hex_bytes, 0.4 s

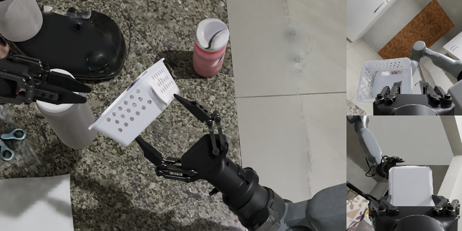R -26 746 251, -73 -48 49, 69 -49 53, 89. L -124 658 255, 97 15 -20, -2 -75 -66, 40. Camera 1072, 0 95 32, 100 0 0

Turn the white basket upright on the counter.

7FE8047FF8018028012B780A8068587E180180B1AD
